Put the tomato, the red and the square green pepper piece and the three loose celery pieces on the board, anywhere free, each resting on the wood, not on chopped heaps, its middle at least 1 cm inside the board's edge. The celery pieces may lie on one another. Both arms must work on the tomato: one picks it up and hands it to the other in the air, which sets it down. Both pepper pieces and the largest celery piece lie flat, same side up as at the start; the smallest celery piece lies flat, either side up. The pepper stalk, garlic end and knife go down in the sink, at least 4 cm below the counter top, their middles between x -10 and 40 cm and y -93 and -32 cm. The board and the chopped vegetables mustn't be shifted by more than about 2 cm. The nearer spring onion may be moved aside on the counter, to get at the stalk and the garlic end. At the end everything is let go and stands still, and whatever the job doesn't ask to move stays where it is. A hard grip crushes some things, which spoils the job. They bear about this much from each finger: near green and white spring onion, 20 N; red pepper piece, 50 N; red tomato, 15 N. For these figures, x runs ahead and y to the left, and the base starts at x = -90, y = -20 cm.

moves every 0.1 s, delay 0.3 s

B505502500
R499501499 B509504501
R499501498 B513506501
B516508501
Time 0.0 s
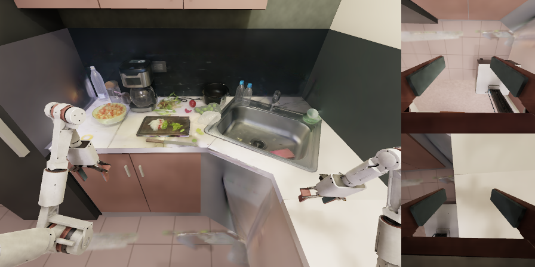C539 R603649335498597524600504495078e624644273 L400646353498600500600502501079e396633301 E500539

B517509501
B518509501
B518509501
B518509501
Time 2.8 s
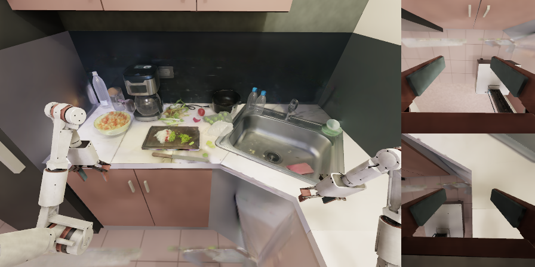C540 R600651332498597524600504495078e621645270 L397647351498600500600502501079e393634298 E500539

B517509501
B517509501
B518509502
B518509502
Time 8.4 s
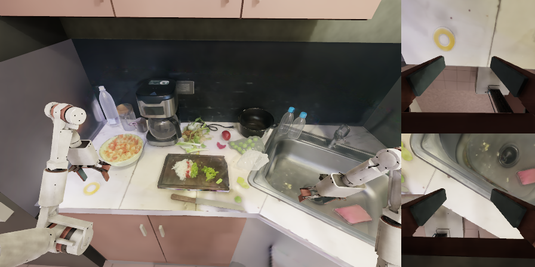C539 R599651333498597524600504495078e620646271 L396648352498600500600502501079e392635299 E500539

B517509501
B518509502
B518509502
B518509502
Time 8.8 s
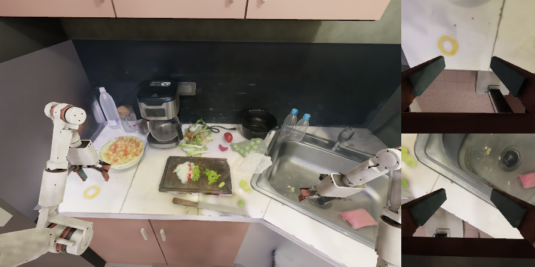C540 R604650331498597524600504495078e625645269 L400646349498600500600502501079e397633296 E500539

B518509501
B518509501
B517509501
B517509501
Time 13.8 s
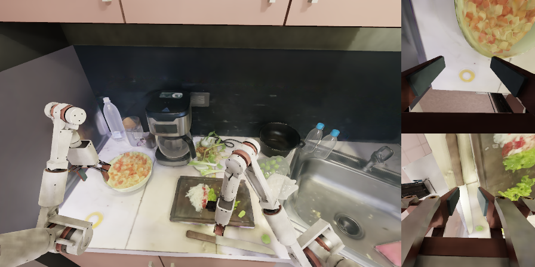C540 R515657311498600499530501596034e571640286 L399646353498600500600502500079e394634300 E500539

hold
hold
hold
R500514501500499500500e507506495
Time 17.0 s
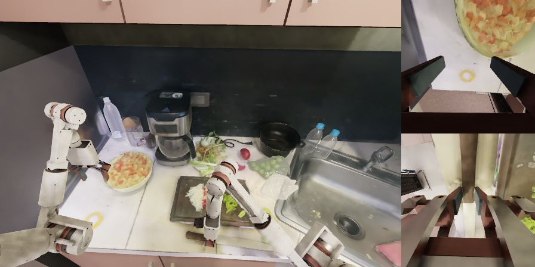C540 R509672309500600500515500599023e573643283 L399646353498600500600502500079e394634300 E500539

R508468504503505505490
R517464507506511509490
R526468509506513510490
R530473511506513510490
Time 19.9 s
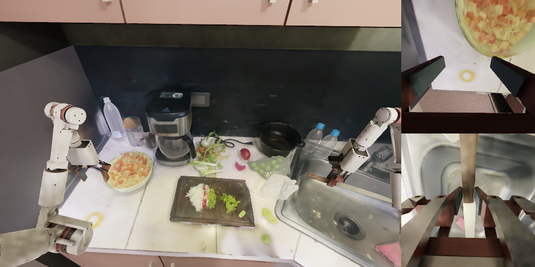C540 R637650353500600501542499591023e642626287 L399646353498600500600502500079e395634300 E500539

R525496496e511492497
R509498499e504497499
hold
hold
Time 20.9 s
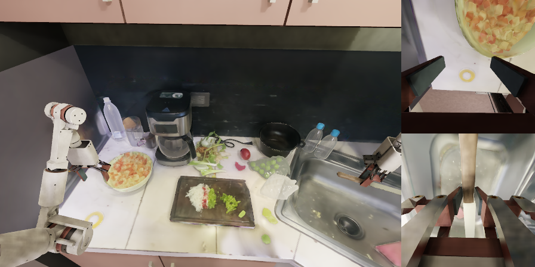C540 R662646351501600501543499591023e653620282 L399646353498600500600502500079e395634300 E500539

R499579504e495520477
R499586497e495520475
R498584491e495518475
R499575486e495515477
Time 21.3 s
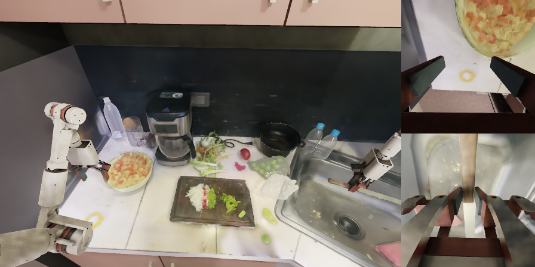C540 R663668356501600502542497591023e652625276 L399646353498600500600502500079e395634300 E500539

R499559485e496512481
R499536488e498507489
R499514494e499502496
R500502499
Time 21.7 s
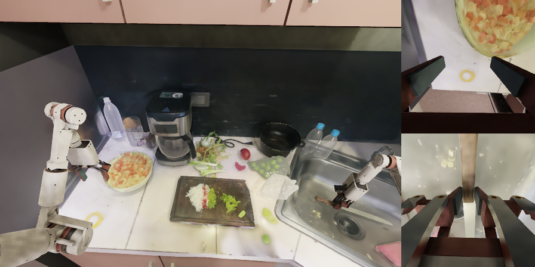C540 R663702353501600502542498591023e650632267 L399646353498600500600502500079e395634300 E500539

hold
hold
hold
R500500500500501500514
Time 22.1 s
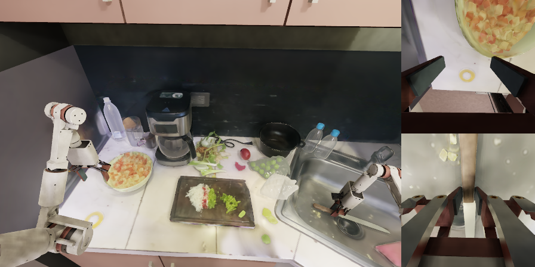C540 R663709350501600500542499591023e650634264 L399646353498600500600502500079e395634300 E500539

R500500500500501500510
R500501500500500500507
hold
hold
hold
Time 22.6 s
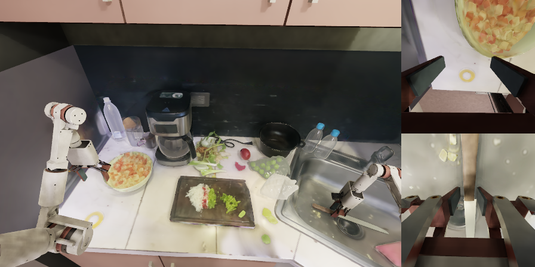C540 R663709350501600500542499591031e650634264 L399646353498600500600502500079e395634301 E500539

R500478500
R500455500
R502448502501500500494
R502448502501500500494
R491452504500493500495
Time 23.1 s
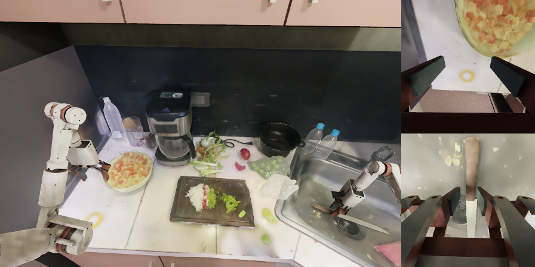C540 R662703350500600500542500591031e650633264 L399646353498600500600502500079e395634300 E500539

R479457507500485500500
R470463509501483500500
R464468510501483500500
R461472510500482500500
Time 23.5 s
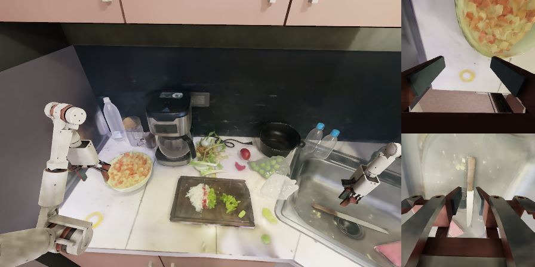C540 R659681350500600500535500594026e654628269 L399646353498600500600502500079e395634300 E500539

R460473511500482500500
R460473511501485500500
R460473510501488500500
R460473510500494500500
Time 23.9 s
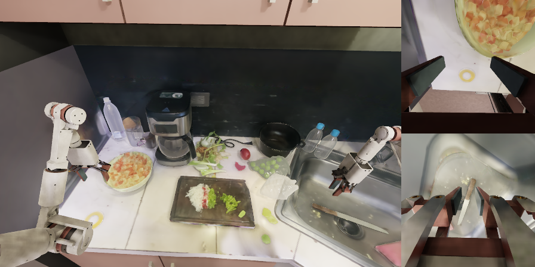C540 R644667354500600500509500600026e651626278 L399646353498600500600502500079e395634300 E500539

R459472511
R458472511
R459473510
R459473510
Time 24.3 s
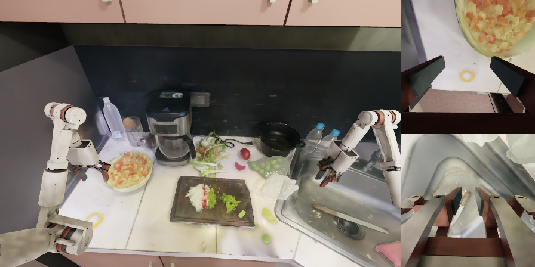C540 R626655358500600499495501600026e644623289 L399646353498600500600502500079e395634300 E500539

R458473510
R476485506
R494496503
hold
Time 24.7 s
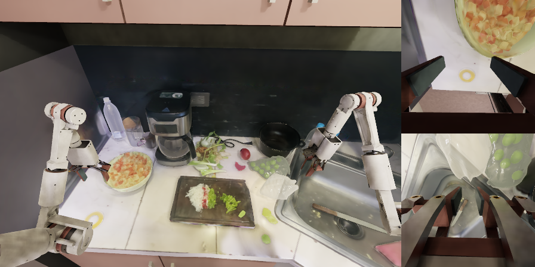C540 R608644363500600500495500600026e633619301 L399646353498600500600502500079e395634300 E500539

hold
hold
R494501504e495501502
R477504517501502502500e479502508
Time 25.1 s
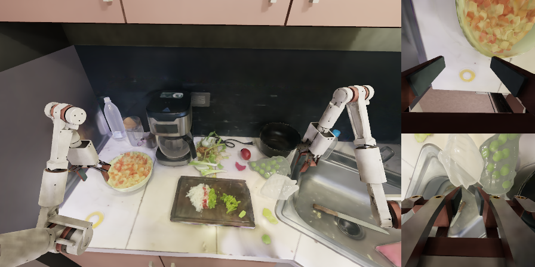C540 R604641364500600500494500600026e628618305 L399647353498600500600502500079e395634301 E500539

R455508532502504504500e458502515
R434512539501504505500e440500519
R416516539500503505500e426496519
R404519533500502503500e417492514
R396520521499500501500e412488508
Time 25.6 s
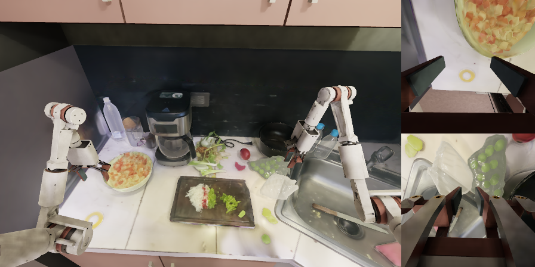C540 R592644374497600502499498600026e616618309 L399646353498600500600502500079e395634300 E500539

R394520508498497499500e414484501
R400519496498495497500e421482494
R413515488499494496500e433483490
R433510486499494497500e450486489
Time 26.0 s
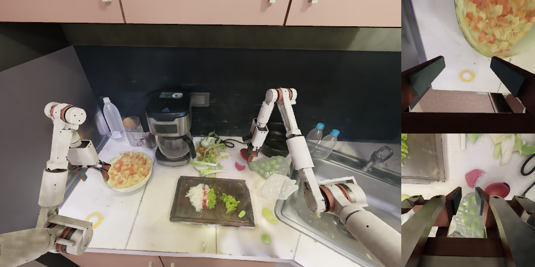C540 R552653388494600502502498600026e583614315 L399646353498600500600502500079e395634300 E500539

R460506489500496498500e471491492
R484502495e490497497
R497500499
hold
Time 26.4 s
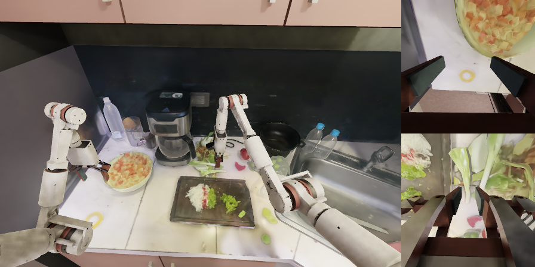C540 R519659385499600500494500600026e557608312 L399646353498600500600502500079e394634300 E500539

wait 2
R499508498500496500500e501503498
R498522496500488500500e502510495
R498524495499488500500e502510494
R499513496499495500500e500505497
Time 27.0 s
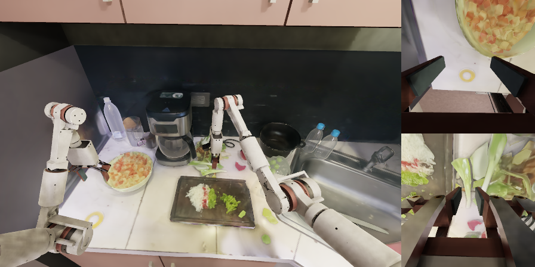C540 R517659384500600501493499600026e555608311 L399646353498600500600502500079e394634300 E500539

R500503499
hold
hold
hold
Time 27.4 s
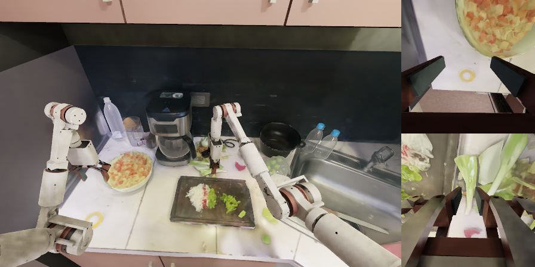C540 R516667382500600499481500598026e556611309 L399646353498600500600502500079e394634300 E500539

R500504500e500501499
R500511500e500503498
R500512500e500504498
R500507499e500502499
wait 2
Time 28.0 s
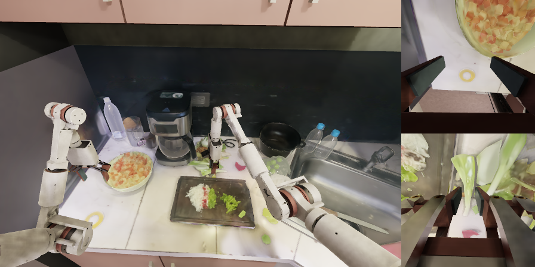C540 R516668383499600501480499598026e556611309 L399646353498600500600502500079e394634300 E500539

hold
hold
R500500500500500500480
R500500500500500500480
R500500500500500500490
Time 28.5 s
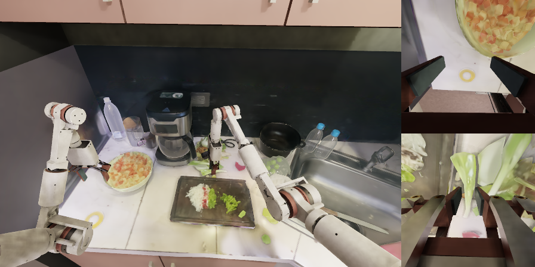C540 R516669383499600500480500598026e556612309 L399646353498600500600502500079e394634300 E500539

hold
hold
hold
R500482500500500500506
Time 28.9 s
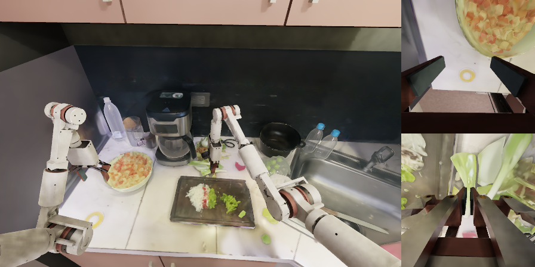C540 R516669383499600500480500598006e556612309 L399646353498600500600502500079e394634300 E500539

R500464500
R499457490505506503500
R498456479509512506500
R496464468509512507500
R496470462509512507500e507530478
R496473459509512506500e509526482
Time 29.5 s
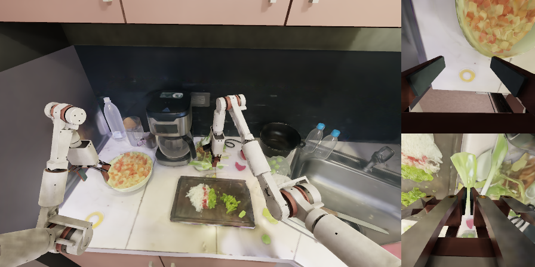C540 R516654380497600505488494599006e556613308 L399646353498600500600502500079e394634300 E500539

R499474460508510505500
R497474459504505503500
R496473458
R497485477e503498505
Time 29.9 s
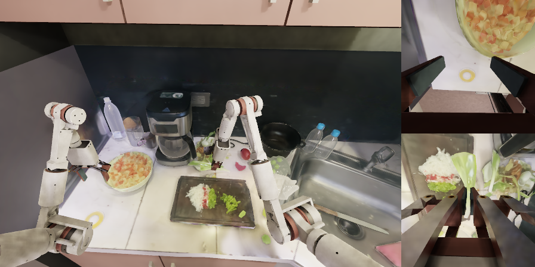C540 R515640363490598520508481598006e556624299 L399646353498600500600502500079e394634300 E500539

R498496496e509499507
R502500501
hold
hold
